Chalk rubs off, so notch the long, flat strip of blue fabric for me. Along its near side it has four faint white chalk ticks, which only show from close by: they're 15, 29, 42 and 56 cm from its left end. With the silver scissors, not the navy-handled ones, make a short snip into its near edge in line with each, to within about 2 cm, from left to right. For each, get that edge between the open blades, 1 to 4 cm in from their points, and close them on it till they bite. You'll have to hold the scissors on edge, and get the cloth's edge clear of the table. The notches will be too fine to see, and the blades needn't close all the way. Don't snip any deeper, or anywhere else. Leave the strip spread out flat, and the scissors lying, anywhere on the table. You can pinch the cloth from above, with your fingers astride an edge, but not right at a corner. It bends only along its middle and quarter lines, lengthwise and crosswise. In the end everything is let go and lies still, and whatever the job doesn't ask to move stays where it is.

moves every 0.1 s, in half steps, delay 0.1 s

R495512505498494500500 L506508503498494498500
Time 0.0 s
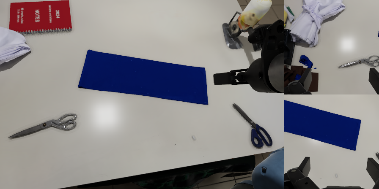C564 R574612320495589546599497516088 L391609289492588547599500517087

R490522508496488499500 L511516506499488496500
R476554520492470501490 L526538515496472491493
R466576528490456500490 L537552521494460489493
R454606538486442499482 L551570530493446484486
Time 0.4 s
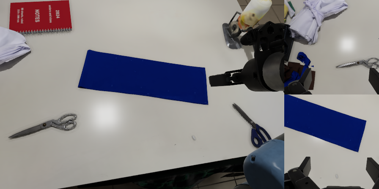C564 R571620323488590541595499532078 L395615291489589544595496531080

R449614544484436499491 L557578533491440484492
R445624545482432501482 L563584536491436482486
R445622545480430500491 L563584536491434482492
R445624545482430501482 L561586534491434482486
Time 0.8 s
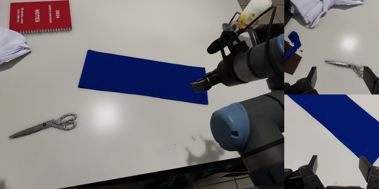C564 R561641330474594523574504567059 L406629297484593534575489565066

R447622547482430499491 L561586534491434482493
R447620547484430501482 L561584534489436482486
R447620545482430501491 L563584534491436482492
R450620542484436501484 L563584536491436482486
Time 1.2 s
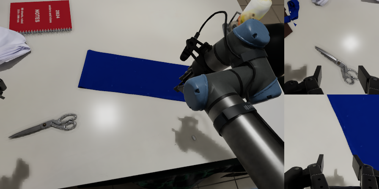C564 R551663339469595499538513592040 L417645303484597520541488590052

R454622540484444499493 L563582536491434482492
R461620534490460500491 L563582536491434480486
R466620528492472501500 L563580536491436480492
R476608520498488500500 L563582536491436482486
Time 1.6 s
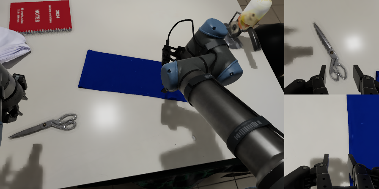C564 R544685345472595483511520597031 L428660310489599509500491600038

R481600515 L563582536491436482492
R490570508 L559586533493442484488
R493548505 L555588532495450485494
R498520502 L548596527496468491494
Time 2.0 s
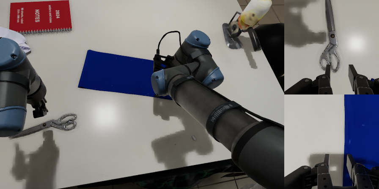C564 R542699347473595482509521597030 L439675316497600502463497593025

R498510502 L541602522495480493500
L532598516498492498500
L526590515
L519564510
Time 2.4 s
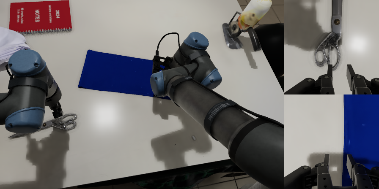C564 R541700347473595482509521597030 L445693320500600500455500589024

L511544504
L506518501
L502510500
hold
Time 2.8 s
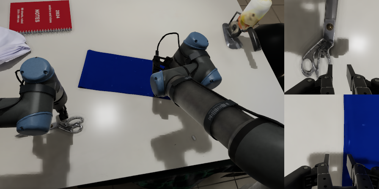C564 R541700347473595482509521597030 L446698320500600500455500589024

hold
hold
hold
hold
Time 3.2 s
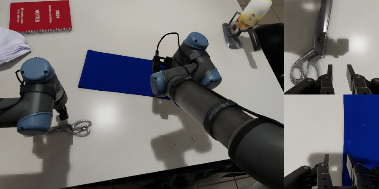C564 R541700347473595482509521597030 L446698320500600500455500589024

R502506502 L511502498500504500500
R501512506 L520504493500506500500
R500520510 L545512486500514500500
R502526513 L561520479500518500500
R502526511 L571528477500522500500
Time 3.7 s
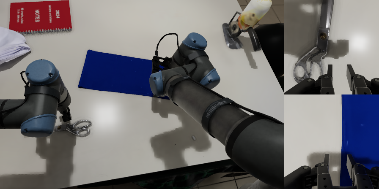C564 R541703349473595482509521597030 L453700318500600500461500592024

R503524507500502500500 L565530477498520500500
R501514504 L543528486498514500500
R502510500 L526526491500508500500
R502506498 L509518496
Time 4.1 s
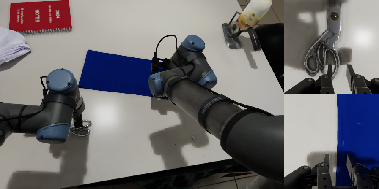C564 R541706350473595483509521597030 L461705316500600500470500595024

L505514497
L500506500
hold
hold
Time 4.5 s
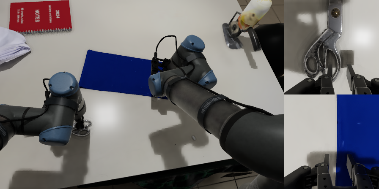C564 R541706350473595483509521597030 L462707315500600500470500596024

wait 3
L500502498
R500502500 L500504500
L500506500
R500504500 L500506500
L500504500
R500504500 L500504500
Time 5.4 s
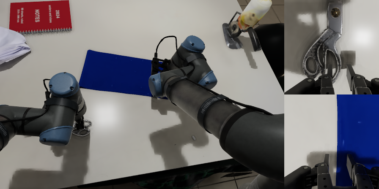C564 R541707350473595483510521597030 L462708315500600500470500596024

R500504500 L500506500
R500504500 L500506500
R500504500 L500506500
L500504500
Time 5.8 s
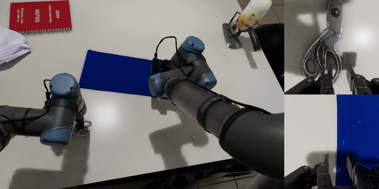C564 R541708350473595483510521597030 L462708315500600500470500596024

R500504500
R500506500
R500506500
R500506500
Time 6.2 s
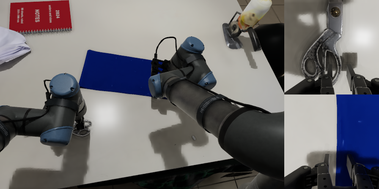C564 R541708350473595483510521597030 L462709315500600500470500596024

R500506500
R500506500
R500506500
R500506500
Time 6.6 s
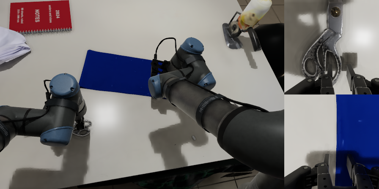C564 R541709350473595483510521597030 L462709315500600500470500596024

R500506500
R500500500
hold
hold
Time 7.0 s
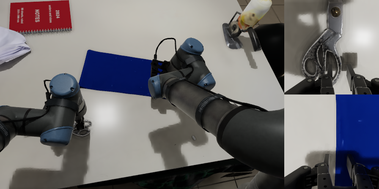C564 R541710350473595482510521597030 L462709315500600500470500596024

R500496500
R500494502
R500492502
R499494504
R500494502
R500496502
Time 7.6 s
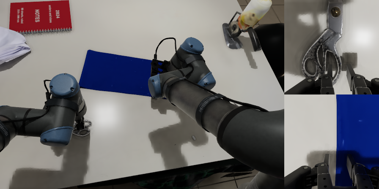C564 R541709350473595482510521597030 L462709315500600500470500596024

R500496502
R500496502
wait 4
R498506500 L500506500
R498514500 L500512498
R498514498 L500516498
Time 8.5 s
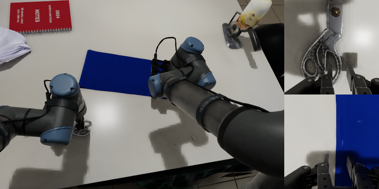C564 R541709350473595483510520597030 L462710315500600500470500596024

R501510496 L500512500
R501506496498500500470 L500508500
R501506496498500500470 L500506500
R501506496498500500473
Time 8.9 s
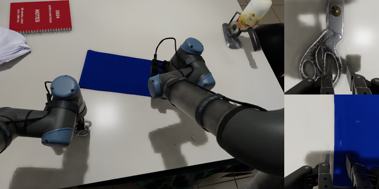C564 R541710350472595483510521597011 L462712315500600500470500596024

R500504498500500500489
R500504498500500500492 L500500500500500500475
R500502498500500500492 L500500500500500500475
R500502498500500500492 L500500500500500500476
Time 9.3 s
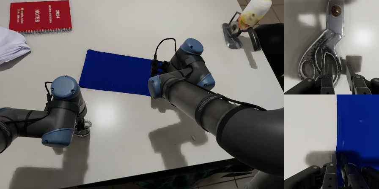C564 R541710350472595483510520597009 L462712315500600500470500596013

L500498500500500500486
L500498500500500500486
L500500500500500500486
hold
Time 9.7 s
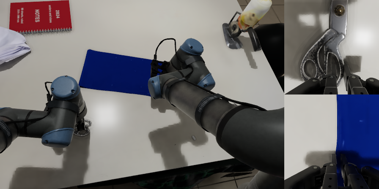C564 R541710350472595483510520597009 L462712315500600500470500596013

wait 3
R500498498498500500492
R500496498496500501492
R500486500492500501492 L507494497504504501490
R499478504489500502492 L513490494508508501490
R499472506486500501492 L529476487521520496490
R501470506484500501492 L540466483532526490490
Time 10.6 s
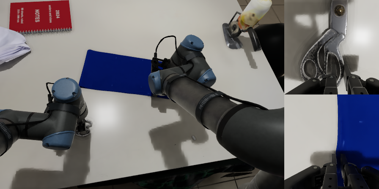C564 R541707350472593477509526596009 L464710314500600505475495597013

R501466506484500501492 L552454473544538482490
R501466506484500501492 L557450468547542476490
R499470506485500503492 L558452462545550474490
R499474506487500502492 L556454461542550471490
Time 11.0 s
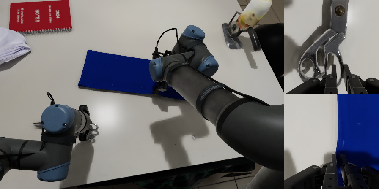C564 R541701351471590467509536593009 L474702309519593531498469595013

R499482504491500502492 L552460461538554472490
R500486502494500501492 L548462460534554470490
R500494502 L544466461530556469490
L541468463529556467490
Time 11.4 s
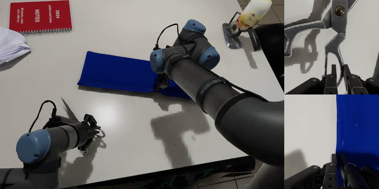C564 R541698352471588463509540591009 L483695302547579538521448583013

L536470468525558464490
L534474470521560463490
L529478475517560462490
L526480478515560462490
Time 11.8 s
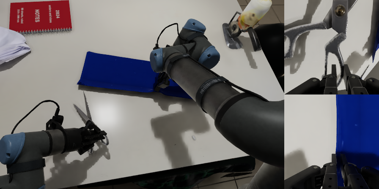C564 R541698352471588463509541591009 L490691296576560525534431563013

L520484489513556462490
L517488497511554463490
L513494508509542471490
L510498514508534477490
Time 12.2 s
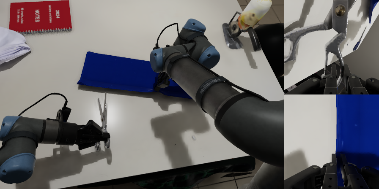C564 R541698352471588463509541591009 L493688294592540499536419546013

L507502516506518487490
L503502517505510493490
L501502508
L499500506
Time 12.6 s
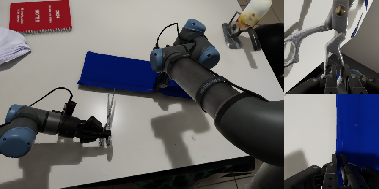C564 R541698352471588463509541591009 L494689297593535493535415540013

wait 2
L502500509
L505502517
L510502536
L513502549
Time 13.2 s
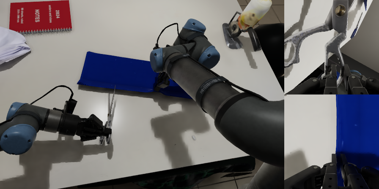C564 R541698352471588463509541591009 L494689299593535493535415540013

L510504545504500501490
L506508532506502499490
L494518509513504498490
L488524498519508497490
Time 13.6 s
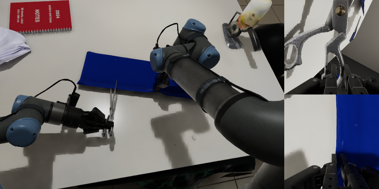C564 R541698352471588463509541591009 L496691306593535493535414537013

L482530487523508498490
L482530487523508498490
L486526489518506499490
L489520492514506499490
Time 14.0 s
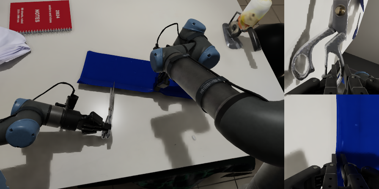C564 R541698352471588463509541591009 L492696304594535493535409522013

L493516495510504500490
L494514497506502499490
L496510497504502499490
L496508497
